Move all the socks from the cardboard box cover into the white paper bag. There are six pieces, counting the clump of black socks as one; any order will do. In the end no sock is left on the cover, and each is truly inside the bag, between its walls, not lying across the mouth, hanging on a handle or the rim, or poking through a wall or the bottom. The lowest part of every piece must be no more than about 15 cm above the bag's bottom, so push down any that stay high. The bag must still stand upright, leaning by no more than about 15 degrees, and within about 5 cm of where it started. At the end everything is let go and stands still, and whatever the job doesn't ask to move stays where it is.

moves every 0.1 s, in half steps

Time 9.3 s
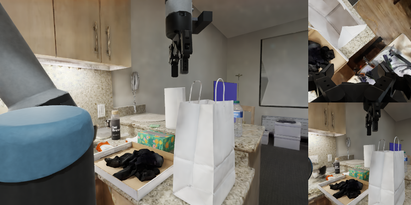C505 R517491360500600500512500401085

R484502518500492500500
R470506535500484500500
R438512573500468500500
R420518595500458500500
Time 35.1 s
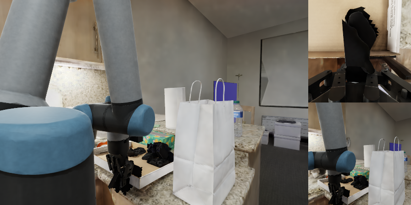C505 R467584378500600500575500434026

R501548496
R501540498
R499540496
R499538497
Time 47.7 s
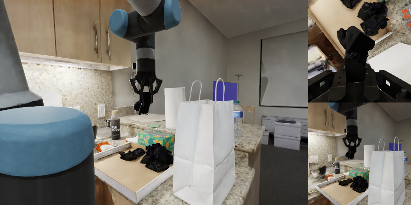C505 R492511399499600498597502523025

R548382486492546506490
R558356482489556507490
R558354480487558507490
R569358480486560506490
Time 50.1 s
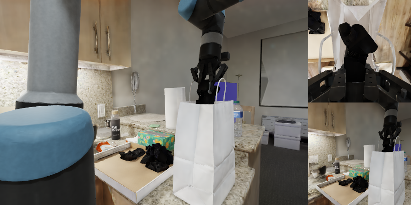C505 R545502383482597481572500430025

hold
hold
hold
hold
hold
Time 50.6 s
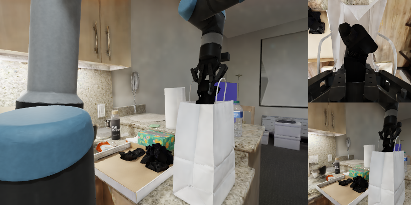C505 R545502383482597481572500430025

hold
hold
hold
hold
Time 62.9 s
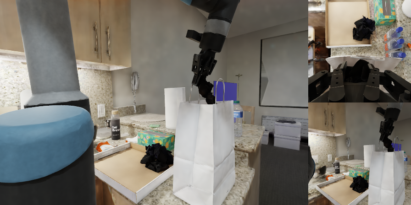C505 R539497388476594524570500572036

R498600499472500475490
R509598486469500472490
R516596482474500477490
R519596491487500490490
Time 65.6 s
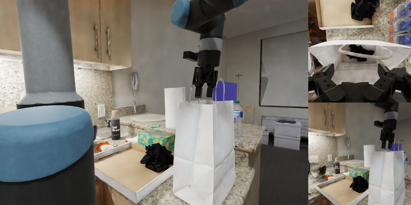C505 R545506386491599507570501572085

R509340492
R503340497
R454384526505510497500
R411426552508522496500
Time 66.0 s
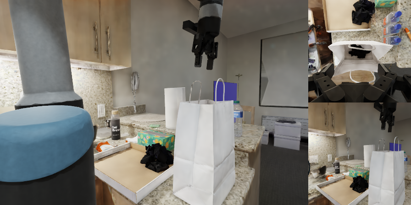C505 R542482388492599508572500569085

R374476576511530497500
R371494579513532500500
R374532576514532502500
R382556570514532502500
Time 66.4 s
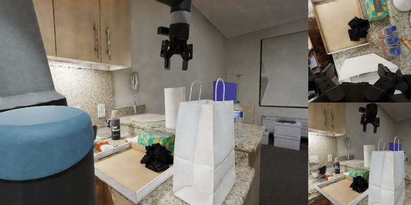C505 R519483402494598517584496554085

R413598550512532502500
R439622535512532502500
R465646518513532504500
R474648515515532505500
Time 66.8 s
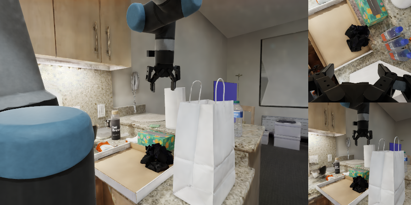C505 R508506408497597525593494535085

R482652511515532507500
R484650512513532506500
R482652511513530506500
R482652511513530506500
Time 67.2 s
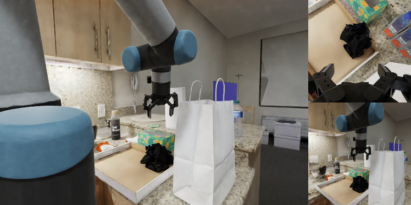C505 R505533410499594534599495516085

R482648511514530509500
R482644509514530509500
R485612508510522507500
R488584505506516506500
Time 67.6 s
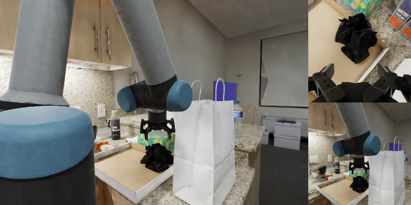C505 R502557411501591541600499499085

R494538505503506503500
R497518501
hold
hold
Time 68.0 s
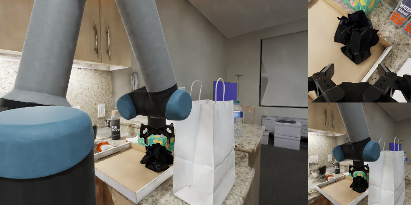C505 R502561412501591542600500497085

hold
R501522509502502501500
R502544515
R502580526500504500500
R504596533500504500500
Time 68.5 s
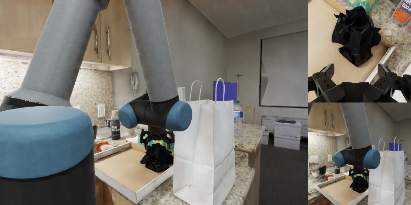C505 R502570415501591542600500496085

R504606533
R504602528
R502580520
R503560516
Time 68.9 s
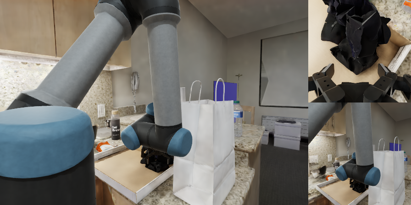C505 R502587419502591542600501495085

R503542511
R503540511
R501524509501500498460
R503510505501500498460
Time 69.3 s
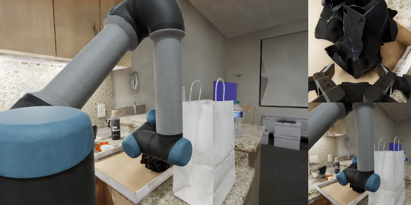C505 R502593420502591542600500495075

R503498503500500500460
R503498503500500500460
R503498503500500500460
R503496503501500498460
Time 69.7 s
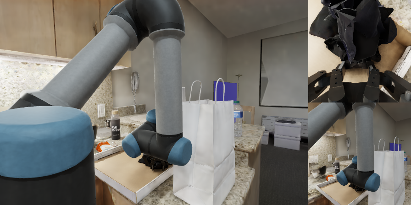C505 R502593420502591542600500495040

R502496501500500500460
R502498501500500500460
R502498501500500500460
hold
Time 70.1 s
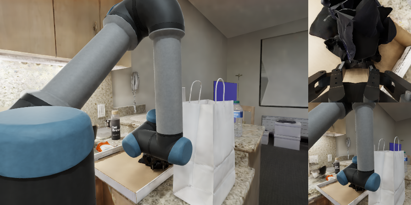C505 R503592420502591542600500495040

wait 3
R492488491
R483476482
R461468463498498499490
R446470450494496498490
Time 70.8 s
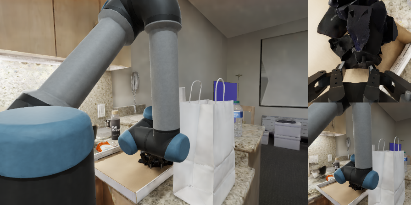C505 R499588416502591541600500495040

R434466442492494498490
R434460444492492498490
R436442451489490496490
R440428458486490498490
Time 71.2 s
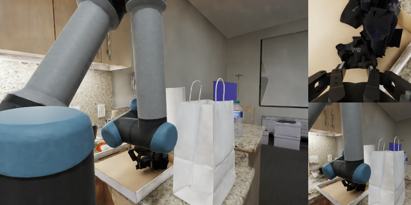C505 R487580407502593536600498501040

R452426473486492498490
R463438478488494498490
R479468487492496500490
R491486495
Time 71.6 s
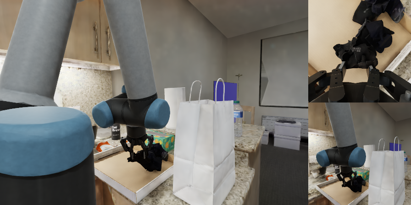C505 R482570404501595530600497504040

hold
hold
hold
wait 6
R501480498498498499490
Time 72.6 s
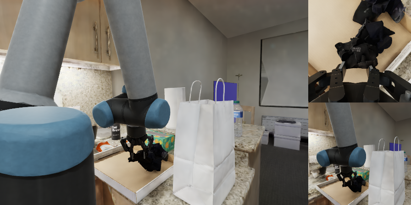C505 R482570404501596529600498504040

R505460497494496498490
R511418497489490496490
R516394497484484497490
R518372495482482497490
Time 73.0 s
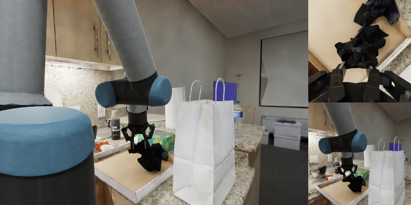C505 R483556403500598522599497511039

R518372495480482496490
R518370495480482496490
R518370497480480496490
R518372495482482498490
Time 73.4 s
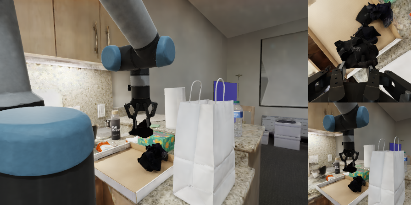C505 R486534402500600509597498523036

R518374495482482498490
R514398496485486500469
R511422497490488499477
R506462500496494501487
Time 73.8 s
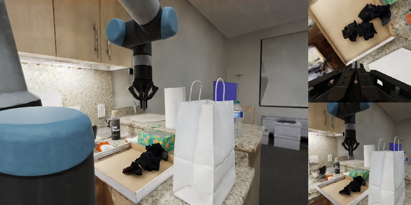C505 R488517401500600500595500531001

R500500500500500500500
R500500500500500500500
hold
R504486501
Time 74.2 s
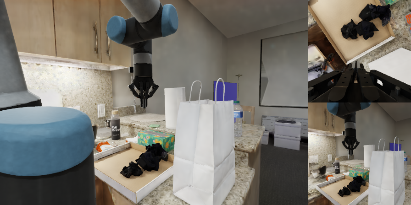C505 R488516401499600499595501532001

R500500500
R500500500
R501500498
hold
R491522503500512500540
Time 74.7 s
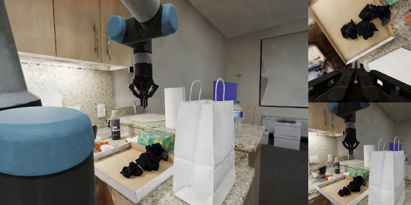C505 R488516401500600499595501531001

R480546511500524500540
R460590521500550500540
R447620528500566500540
R436644530500580500540
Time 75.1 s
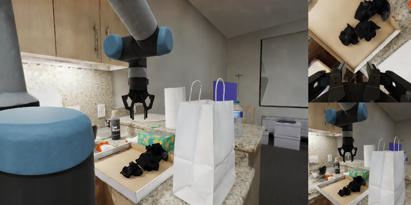C505 R482532405500600500600500500049

R434648532500580500540
R434648532500580500530
R436644530500578500517
R449614522500562500500
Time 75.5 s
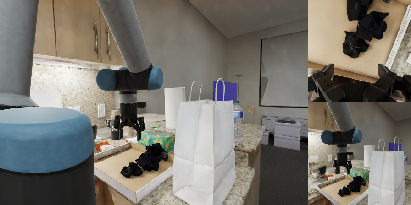C505 R470558411500600501588500453085

R462586515500546500500
R481544507498522499500
R491522501498510499500
hold
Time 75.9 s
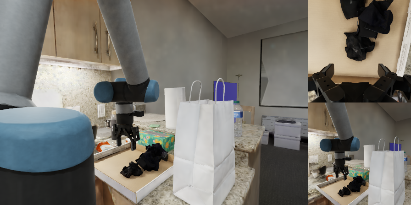C505 R467566413501600500580500440085

hold
hold
R497526497499506502500
R497548495499512502500
R498584493500522500500
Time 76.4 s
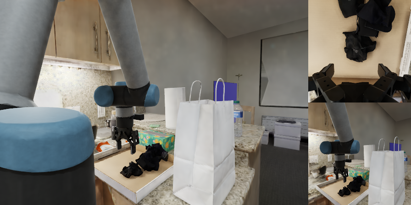C505 R467571413500600500577500437085

R498600493500526500500
R498598493500524500500
R498582493499518502500
R499560496500510500500
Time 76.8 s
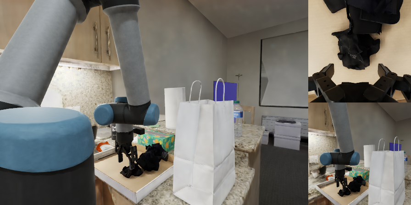C505 R466587412500600500568500427085

R499550497
R501540498
R501538498
R500524500500500500488
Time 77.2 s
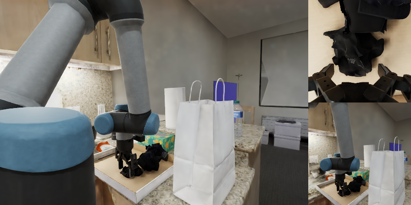C505 R466594411500600500567500426085

R500512500500500500488
R500502500500500500489
hold
hold
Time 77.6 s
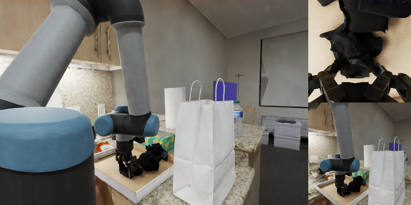C505 R466595411500600500567500426073

hold
hold
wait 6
R500498500500500500489
R500496500500500500489
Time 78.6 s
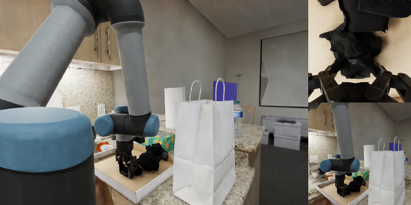C505 R466595411500600500567500426067

R500494500500500500482
R499494502500500500492
R499494502500500500483
R502494501500500500489
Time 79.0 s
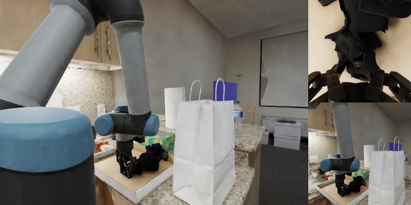C505 R466594411500600500567500426049

R502494501500500500474
R501492498500500500483
R499494497500500500460
R498494499500500500460
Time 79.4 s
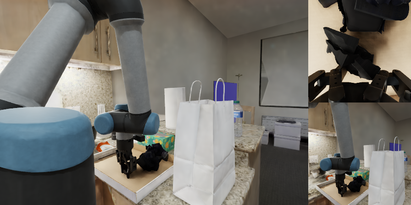C505 R466593411500600500567500426033

R498498499500500500463
R498498499500500500472
R498498499500500500488
hold
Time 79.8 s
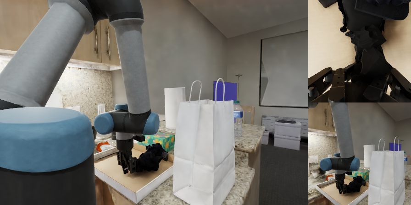C505 R466593411500600500567500426000

hold
hold
hold
hold
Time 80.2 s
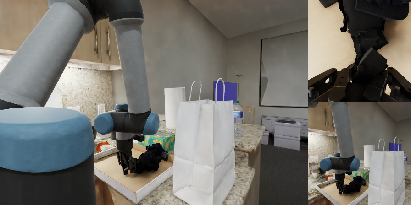C505 R466593411500600500567500426000

hold
hold
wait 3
R501490498
R499478497
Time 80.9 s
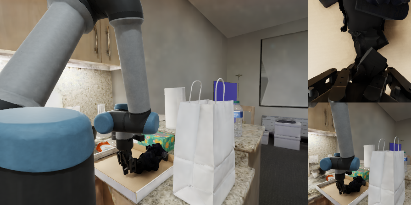C505 R466592411500600500567500426000

R493466496
R487464494
R486466491
R488468492
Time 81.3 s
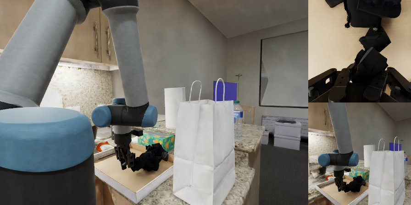C505 R464586410500600500567500426000

R493482496
R497492497
hold
hold
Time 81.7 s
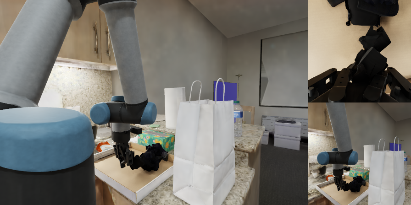C505 R463584410500600500567500426000

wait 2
R504480499500490500500
R509458499500478500500
R518416497500456500500
R524392497500444500500
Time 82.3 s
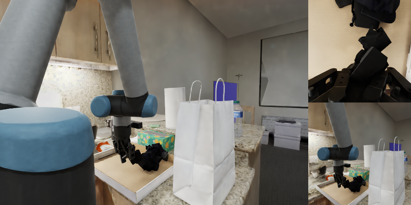C505 R465575409500600500579500439000

R528370496500434500500
R530368497500434500500
R530366499502434501500
R530368499503434499500
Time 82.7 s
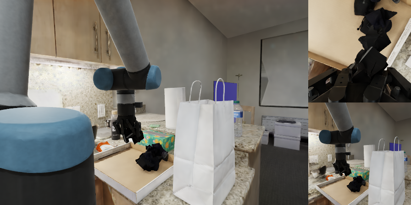C505 R470552408500600499597500476000

R530368499503434499500
R530368497501432498500
R530368497500434500500
R528368496500434500500
